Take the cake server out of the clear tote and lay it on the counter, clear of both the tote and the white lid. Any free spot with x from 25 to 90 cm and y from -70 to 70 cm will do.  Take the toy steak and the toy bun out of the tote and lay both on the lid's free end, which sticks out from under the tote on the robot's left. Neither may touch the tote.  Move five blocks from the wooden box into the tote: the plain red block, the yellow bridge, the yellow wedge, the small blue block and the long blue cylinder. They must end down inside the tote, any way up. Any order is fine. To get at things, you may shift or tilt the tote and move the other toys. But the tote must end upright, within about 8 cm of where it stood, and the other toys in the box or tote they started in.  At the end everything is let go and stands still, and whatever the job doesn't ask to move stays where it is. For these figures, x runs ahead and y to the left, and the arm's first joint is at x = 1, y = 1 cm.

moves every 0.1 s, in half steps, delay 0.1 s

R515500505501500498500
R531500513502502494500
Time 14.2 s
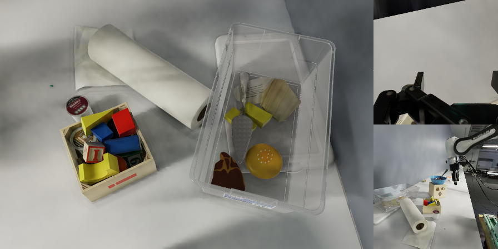C563 R423596265473595486507517598088e328497293

R576500531502504488500
R615500547504506482500
R650500562506508477500
R671502569507510475500
R680506568507510475500
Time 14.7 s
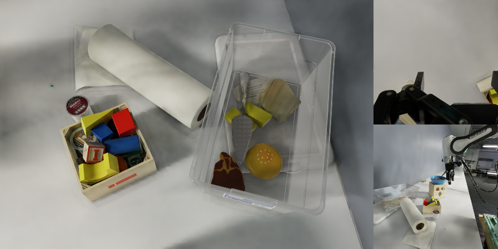C563 R437596271483598488509514599088e334497293

R684508568507510475500
R687508566507512475500
R687510564507512475500
R688510563506512477500
R688510563508510477500
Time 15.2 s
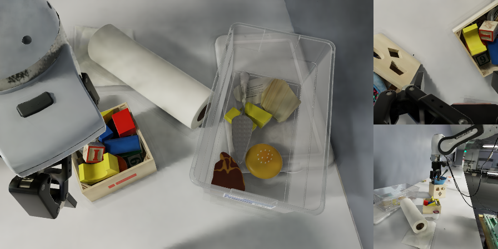C563 R468598283500600491515509598088e352500293

R690512561508510477500
R690514561508510477500
R693516560508510477500
R693518560508510477500
R680516554507510479500
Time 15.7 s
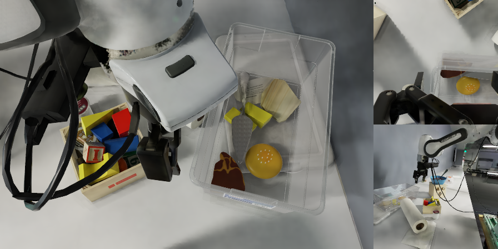C563 R499600294514599494520503598088e372509294

R665514548507508481500
R630508536505508485500
R597504526504506489500
R562498516503504492500
R539492510502504494500
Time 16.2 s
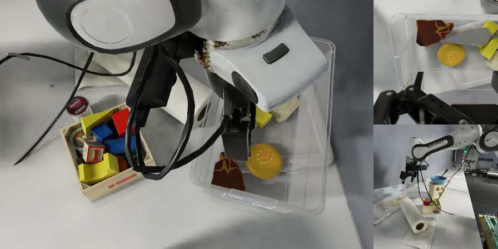C563 R522604301523597496523498597088e388521296

R523490506503504497500
R516490503
R511492504
R509494505
R507496505
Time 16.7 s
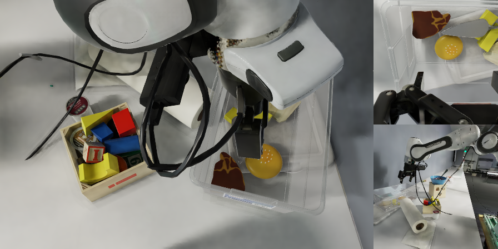C563 R525603301525597496523498597088e390523296

R503498503
hold
hold
hold
hold
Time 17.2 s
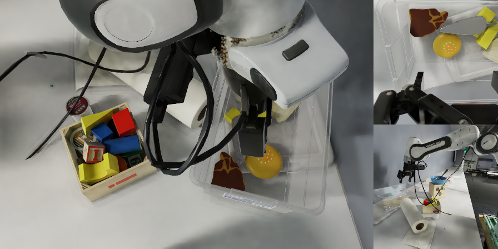C563 R526603302525597497524497597088e391524296

hold
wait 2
R503514499
R506528500499500502500
R517566500500500506500
R530598498500502511500
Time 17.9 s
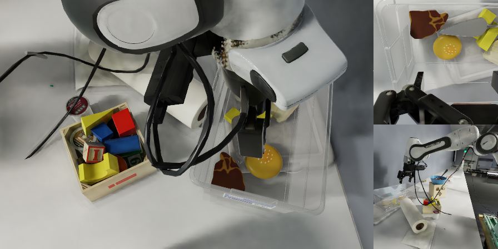C563 R526604302524597497524497597088e392526296

R541622498502502513500
R549634498502502513500
R549624498501502509500
R547610498
R539584497
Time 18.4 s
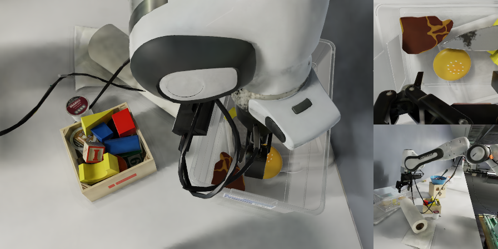C563 R530626302515599498526498597088e401539296

R531564496
R527544497
R522532497
R520524498
R518522498
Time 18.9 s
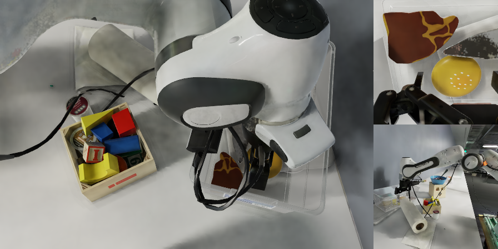C563 R533639302514599498526499597088e406550296

R516516497
R516510497
R515504499
R513500498
R513500498499500496460
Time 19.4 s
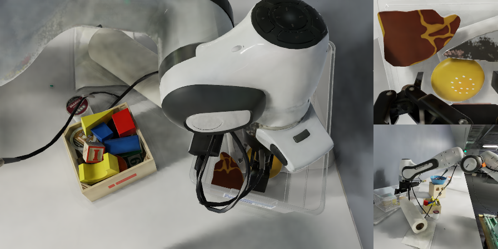C563 R534641302513599498526499597088e407552296

R511500498499500496460
R511500498499500496460
R507502498499500497460
R505502498500500500460
R501504498500500500460
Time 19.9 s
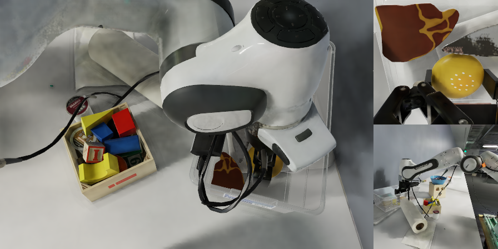C563 R535641302515599498526498596068e407553296

R501504498500500500460
R499504497
R499504497
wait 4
R499490497
R499476497
R498440499
R497406501
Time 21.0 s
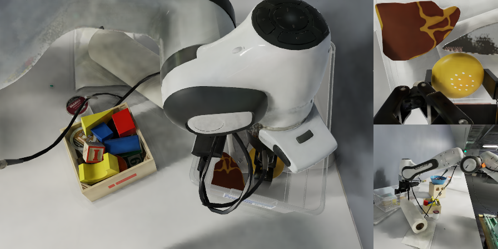C563 R536640301516599498527498596068e407553296

R495396502
R488398504
R483424505
R481452506
R481470506500496506490
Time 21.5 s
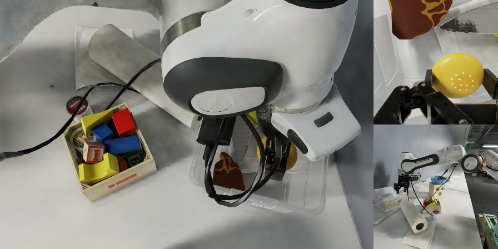C563 R538628301518598498527497596068e406551296

R481480506500496506490
R483478507501496504490
R483478505
R485478505
R485482505
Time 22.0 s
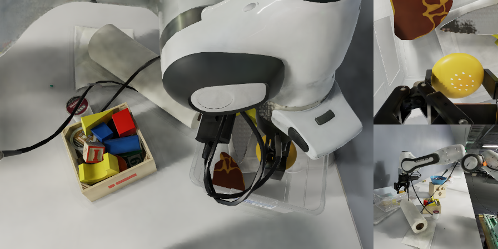C563 R537627301516599498527498596068e406550296

R490488505
R492496506
R493504502
R496508501
R498506499
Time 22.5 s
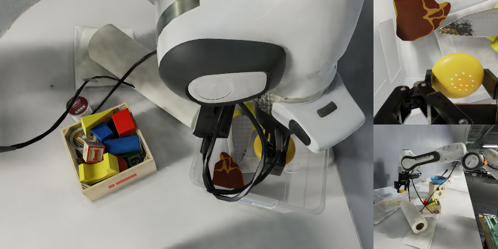C563 R535625301515599498525498597068e405548296

hold
R504498499
R504498499
R504498499
R504500499
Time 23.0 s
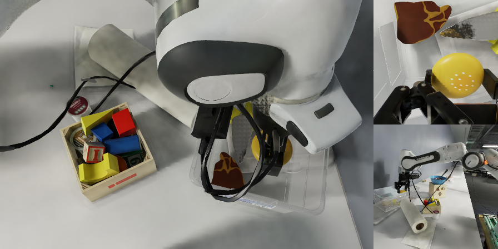C563 R535625302515599498525498597068e405548296

R504500499
R503502499
R503500499
hold
hold
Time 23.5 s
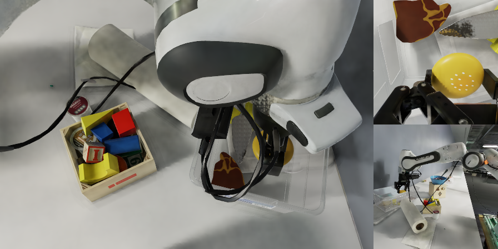C563 R535625302515599498525498597068e405547296

hold
R500486500499504497490
R497474503499506496490
R489428513501514490490
R482390521503522484490
R475376553509538480490
R470378583514552479490
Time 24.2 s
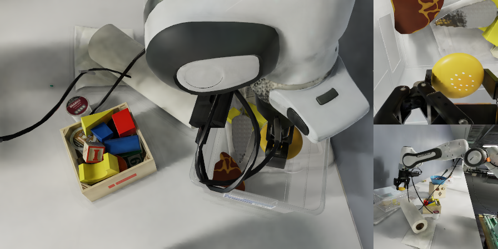C563 R537616303522597499530494595068e402542297

R472418622520568480490
R479456648526582482490
R489488662529590483490
R498504667529594483490
R507506666530594481490
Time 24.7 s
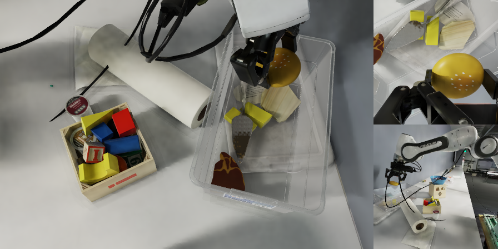C563 R534601329535594501565475571068e394530306

R514502664530596481490
R523504661529596478490
R533506658527596478490
R543534634520578480490
R548562610513562481490
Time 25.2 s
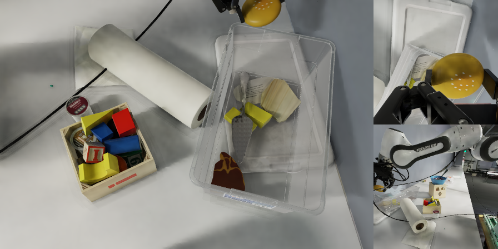C563 R532601360543590499589458517068e392534320

R552610567505540487490
R556642535497524490490
R556646516495512490490
R554636511495506490490
R545602512497504490490
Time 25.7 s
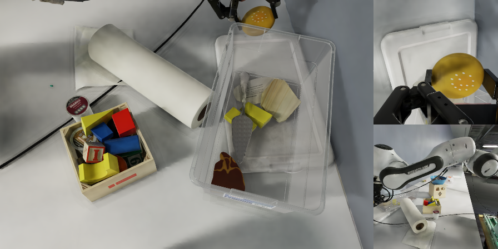C563 R537623369545589494589455496068e397549329

R537572515497504490490
R532544518497502490490
R527530520498502493490
R522516521498502493490
R519508517498502493490
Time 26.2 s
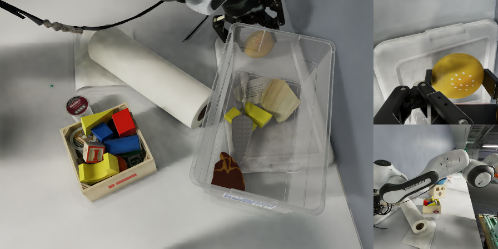C563 R540636369546588493589454496068e401560329

R515504518498502495514
R513502517498502495513
R511502517498502495513
R509504516497502497507
R508502513
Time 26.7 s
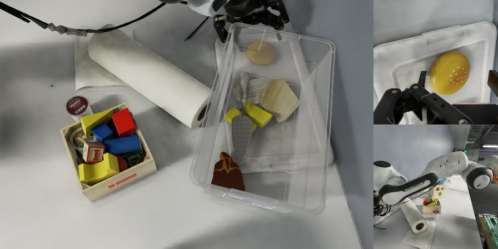C563 R541637369547588493588453495081e401563329

R510492514
R508492513
R506492513
R505492510
R503492510
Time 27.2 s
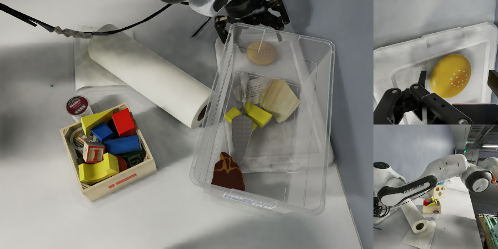C563 R542638370547588492588453495081e402566329

R503492510
R501492509
R500494506
R499494504
R500494500
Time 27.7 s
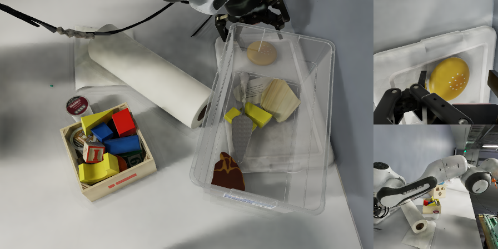C563 R542638371548587492587452496081e402567329

R501494498
R501494498
R501494498
R501494498
R501494498
R500496500
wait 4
R496484499
R494468500
R487426500
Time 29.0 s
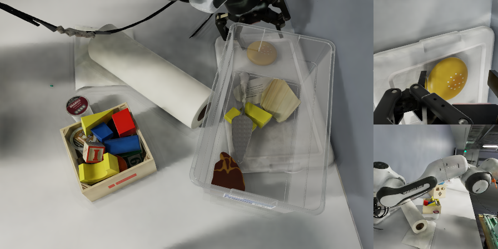C563 R543637371548587491587451496081e402566329

R478386501
R468352499
R461334497
R453350477500498506500
R451372459499498508500
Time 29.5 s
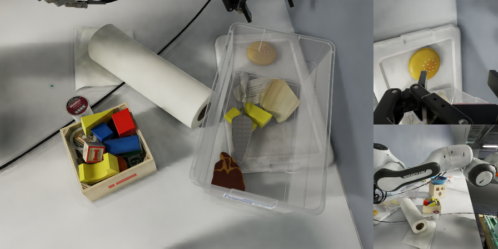C563 R542614372550586492586449494081e400557329

R449426416500496519478
R446468383503496529478
R448506354507496534480
R447526343510496538490
R446534343514494537500
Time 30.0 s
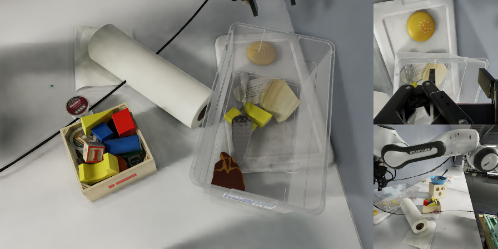C563 R537600354541591490590458491059e396542323

R445534351514494537500
R443532357517492536500
R445528362518492534500
R450524378516492531500
R456520391516494527500
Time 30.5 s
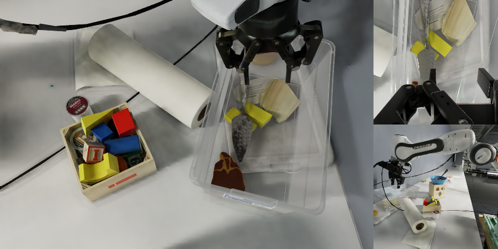C563 R530606320520598493597480488058e398537310

R466514428514492520500
R479508458514492514500
R489502490512492508500
R497500509509492503500
R502500518508492501500
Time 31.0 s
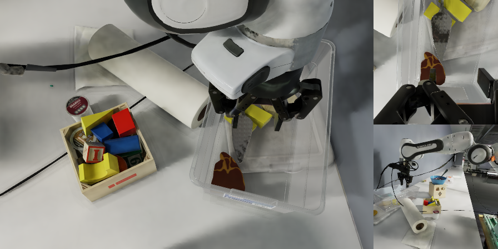C563 R525609305508600497599492487058e399537303

R504502518509492499500
R504502514508494501500
R504502512508494501500
R504502508506494500500
R505502504504496499500
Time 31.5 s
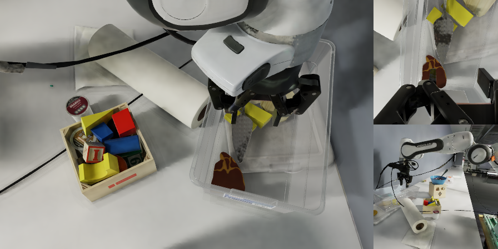C563 R525608307507600499599492488058e399537302

R504504499
R504504501
R504502501
hold
hold
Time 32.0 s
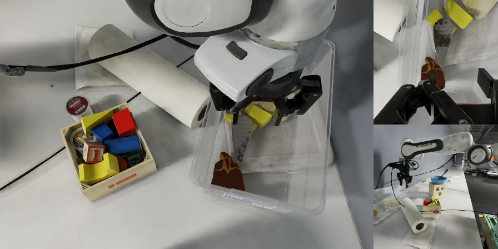C563 R525609307508600501599493490058e400537302

hold
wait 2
R498510499499504502500
R500522500501506504500
R502546501500514511500
R506564502499522515500
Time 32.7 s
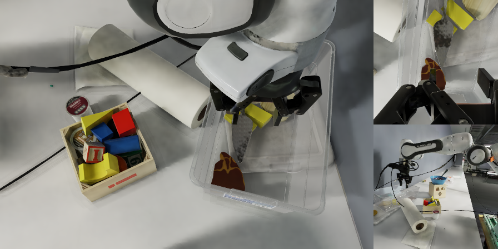C563 R525610307506600501599494489058e401539302

R510572501499522515500
R515574501499520510500
R515578501498514506500
R512582502499512502500
R508572503499508502500
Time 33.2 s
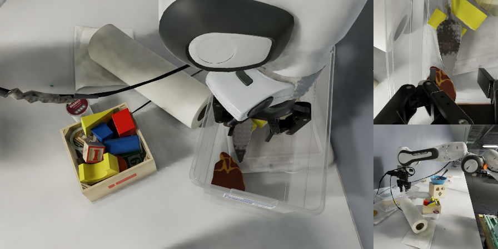C563 R525624307498600501598502481058e406551301

R508562503499508497500
R512546502499506496500
R509538503499506496500
R507530505499506496500
R505528504499506496500
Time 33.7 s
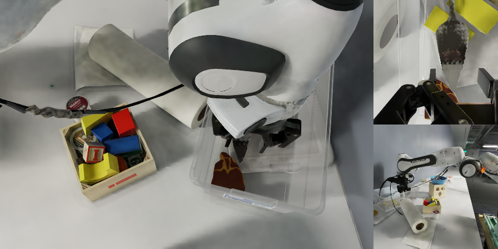C563 R525635307496600501598504481058e408556302

R503520503499506496500
R503514503499506497500
R501506503499506497500
R502504505499506497500
R501502504499506497460
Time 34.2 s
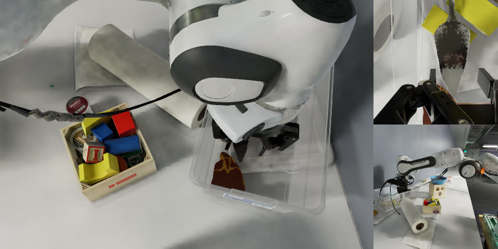C563 R525638307496600500598504480058e408557302

R496502505499506497460
R496502505499504497460
R492500504501504498460
R491482501500502500464
R488466498500502500471
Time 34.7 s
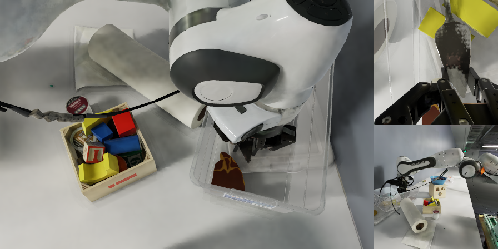C563 R526639308498600501598502479030e408557302

R487436495500504500471
R484410492500508500471
R478408490499508502490
R474414489499508504490
R474442489498506506490
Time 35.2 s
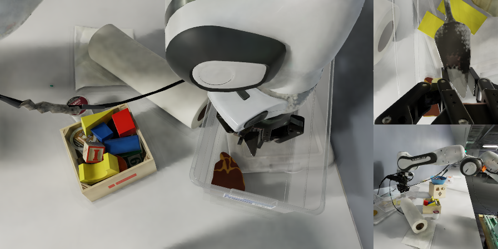C563 R527629308500600501597500477030e407553302

R476468489498504506490
R479488488498502506490
R481494489498502506490
R482494490496502505490
R482492490
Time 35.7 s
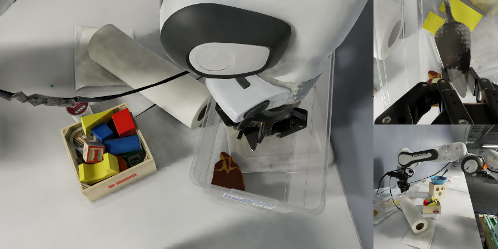C563 R526624307499600502597501475030e406550301

R486492491
R487492493
R491492497
R494494500
R497498501
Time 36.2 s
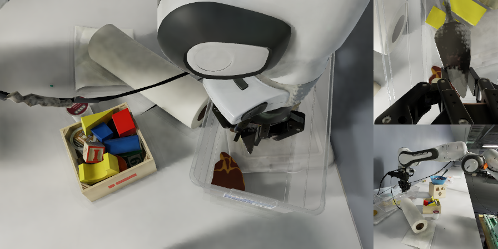C563 R524623306498600501597503475030e405549301

hold
hold
hold
hold
hold
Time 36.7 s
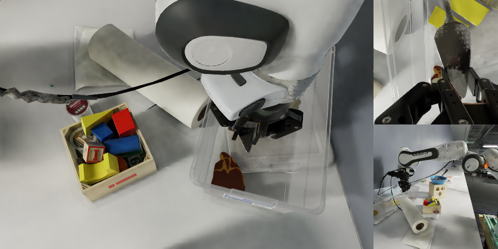C563 R523623306497600500597503475030e405548302

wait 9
R504488501501500496490
R501474503
R499430508503500486490
R495390513503500480490
R477380534502500482490
R455388554503500486490
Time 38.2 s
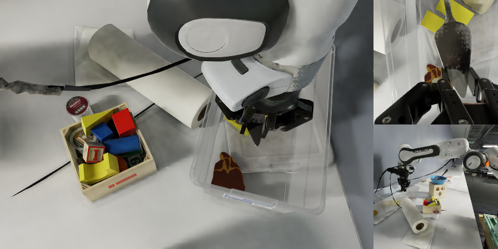C563 R526615307504600501597496475030e403544302

R435430594502500494490
R422468623503500503490
R414500646504500508490
R415514655504502508490
R417516655504502508490
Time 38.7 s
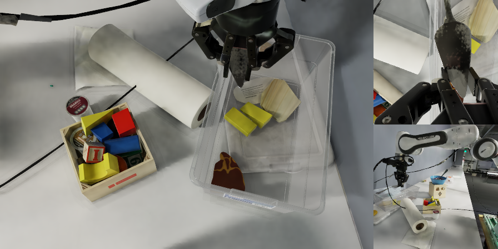C563 R517603328506600503597495475030e394531309

R420512654504500508490
R422514648504500508490
R425520645506500508490
R434554619504502508490
R445584595504502506490
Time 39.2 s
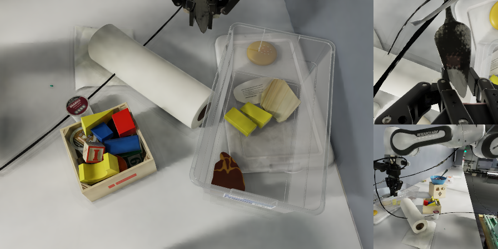C563 R504607358501600504597500475030e390529318

R465622556
R481650529
R490650511
R493638508
R495602509
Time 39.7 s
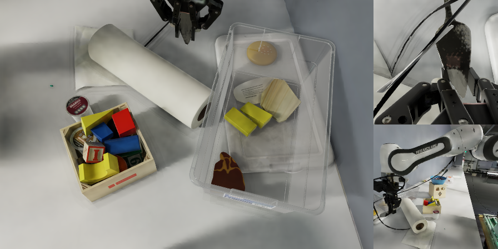C563 R498629367499600504597502475030e390532322

R495572513
R497544516
R497530516
R497518514
R497512514
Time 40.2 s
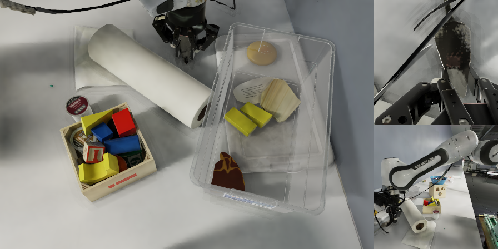C563 R498642367499600503597502475030e393537324

R496506511504500499523
R496506511504500499523
R496504511504500499523
R496504511504500499515
R496504511504500499507
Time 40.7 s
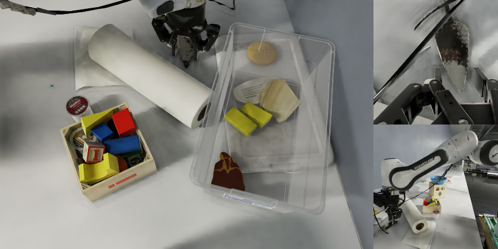C563 R498642368499600504597502475049e393537324

R495504507
R497502503
hold
hold
hold
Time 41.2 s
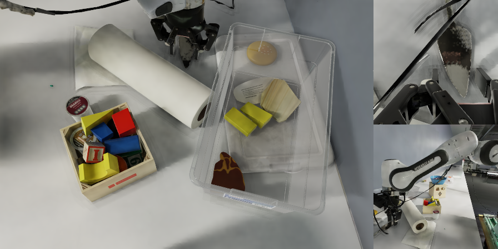C563 R498643369500600505597502474053e393537324

hold
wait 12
R500482500
R501464498
R500414494
R498372489
